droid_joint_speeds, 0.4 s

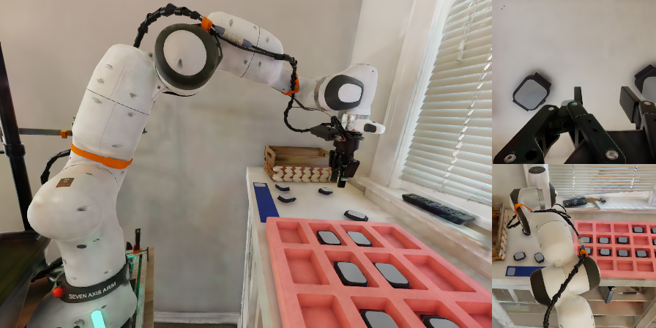R joints 2 22 -6 -82 4 105 14, 679 -30 84, 1 4 -100, 34 94 4, 46. Camera 150 -474 286, 39 89 -26, 92 -38 7

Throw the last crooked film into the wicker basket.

[0.11, 0.30, 0.06, 0.46, 0.00, -0.17, 0.17, 0.47]
